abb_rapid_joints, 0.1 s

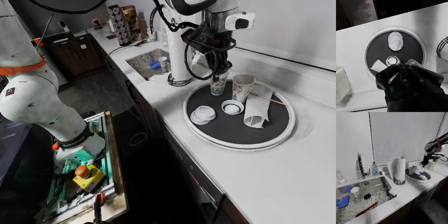R joints 4 9 -19 -113 5 124 -11, 581 -149 192, 3 1 -100, 12 99 1, 0. Camera 266 -511 477, 20 71 -68, 90 -41 -15
MoveAbsJ [3.7,9.3,-19.2,-112.5,4.7,124.0,-11.3], vmax, fine, tool0;
g_MoveTo 0.2;

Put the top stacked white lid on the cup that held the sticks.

MoveAbsJ [3.8,9.8,-19.2,-112.1,4.5,123.8,-11.1], vmax, fine, tool0;
g_MoveTo 40.2;
